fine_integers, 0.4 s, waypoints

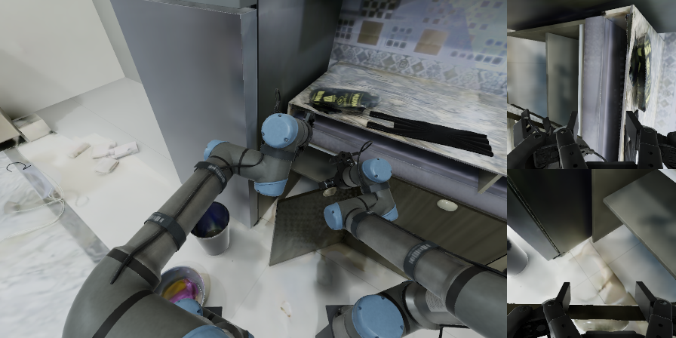R 496 -254 673, 54 19 -82, 32 -95 0, 72. L 483 -123 946, 70 -43 -58, 49 -30 82, 54. Camera -128 63 1410, 70 1 -72, -1 -100 -2
49583,-25428,67267,-28653,-4746,-8958,7174,48285,-12324,94575,19583,10931,5677,5404

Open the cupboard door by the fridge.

42548,-27976,67361,-27018,-8653,-8389,7175,57769,-19776,97899,19025,10668,5952,5392
